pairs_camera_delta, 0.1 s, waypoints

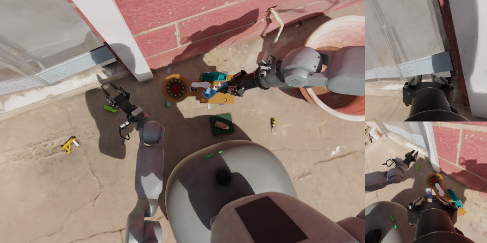R 134 -118 813, -60 8 80, 37 -85 37, 13. L -326 -153 939, -70 -67 24, 71 -62 34, 31. Camera 1142, 0 -5 -100

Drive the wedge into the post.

R: position x=+12 y=-1 z=+5 rotation rx=+0.4 ry=+1.2 rz=-0.5 grip=-13 | L: position x=-3 y=-5 z=-3 rotation rx=+0.3 ry=+1.5 rz=-1.1 grip=+1
